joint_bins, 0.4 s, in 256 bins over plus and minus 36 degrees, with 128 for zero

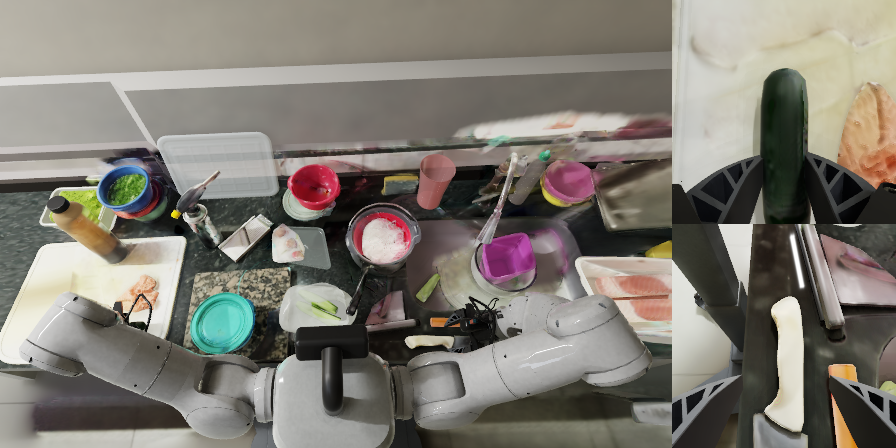R joints -100 48 36 -121 43 -42 28, 171 -340 75, 2 58 -82, 100 -2 1, 63. L joints 112 43 -36 -100 151 10 1, 232 635 33, 26 25 -93, 96 5 28, 33. Camera -86 -5 1136, 52 -1 -85, -2 -100 0

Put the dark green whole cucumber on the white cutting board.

128 128 128 128 128 128 128 182 129 126 127 129 128 127 128 0
